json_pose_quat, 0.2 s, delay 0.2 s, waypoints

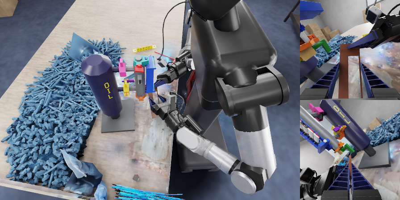R 238 -71 157, 79 60 12, 50 -52 -70, 7. L 228 -26 128, 47 -88 -12, -86 -41 -31, 59. Camera 278 469 887, -3 -53 -85, -100 5 0
{"right": {"position": [0.238, -0.071, 0.157], "rotation": [0.488, -0.663, 0.043, -0.566], "gripper": 0.007}, "left": {"position": [0.228, -0.026, 0.128], "rotation": [0.247, 0.574, -0.483, 0.614], "gripper": 0.059}}

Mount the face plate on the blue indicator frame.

{"right": {"position": [0.237, -0.070, 0.157], "rotation": [0.489, -0.663, 0.039, -0.565], "gripper": 0.000}, "left": {"position": [0.228, -0.026, 0.129], "gripper": 0.069}}
